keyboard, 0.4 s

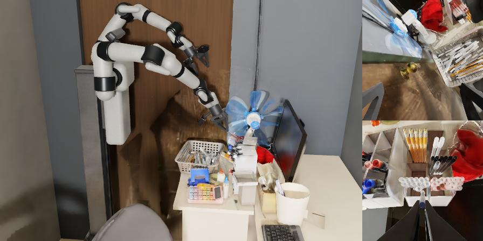R 217 660 1682, 49 86 -13, 26 -1 96, 6. L 108 417 1895, 56 83 -7, -60 34 -72, 89. Camera 909, 0 34 94, 100 0 0

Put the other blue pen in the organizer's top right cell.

R> d2 s2 z15
